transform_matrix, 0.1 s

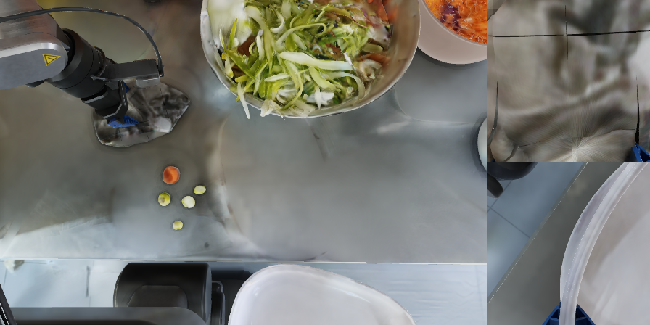R -102 -449 66, 34 41 -84, 62 58 53, 3. L 419 61 27, 2 -19 -98, -96 -28 3, 67. Camera 159 -200 706, 20 2 -98, 1 -100 -2
right matrix: -0.706 0.620 0.342 -0.102 0.705 0.575 0.414 -0.449 0.060 0.534 -0.843 0.066; gripper: 0.003
left matrix: 0.277 -0.961 0.022 0.419 -0.943 -0.276 -0.186 0.061 0.185 0.031 -0.982 0.027; gripper: 0.067

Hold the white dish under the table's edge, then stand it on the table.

right matrix: -0.748 0.575 0.332 -0.106 0.663 0.620 0.420 -0.440 0.036 0.534 -0.845 0.013; gripper: 0.000
left matrix: 0.278 -0.960 0.023 0.419 -0.942 -0.277 -0.187 0.061 0.186 0.030 -0.982 0.027; gripper: 0.063
